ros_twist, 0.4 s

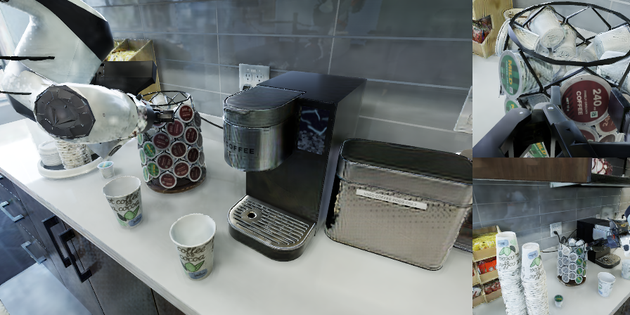R 563 -12 247, 77 53 -36, 57 -82 0, 46. Camera 175 -558 474, 70 53 -48, 59 -80 -2

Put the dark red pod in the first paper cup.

twist: {linear: {x: -0.078, y: -0.054, z: 0.036}, angular: {x: 0.00, y: 0.00, z: 0.00}}
gripper: {position: 0.006}
